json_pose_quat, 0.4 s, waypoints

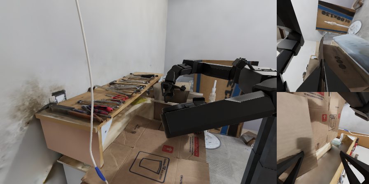R 439 -20 225, 8 71 -70, 3 70 71, 99. L 239 -137 186, 2 -100 -9, -19 8 -98, 3. Camera 288 771 529, 37 -87 -32, -92 -39 0
{"right": {"position": [0.439, -0.020, 0.225], "rotation": [0.031, 0.028, 0.923, 0.383], "gripper": 0.099}, "left": {"position": [0.239, -0.137, 0.186], "rotation": [0.058, 0.075, -0.734, 0.673], "gripper": 0.003}}

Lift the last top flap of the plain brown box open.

{"right": {"position": [0.443, -0.017, 0.227], "rotation": [0.043, 0.024, 0.923, 0.382]}, "left": {"gripper": 0.000}}
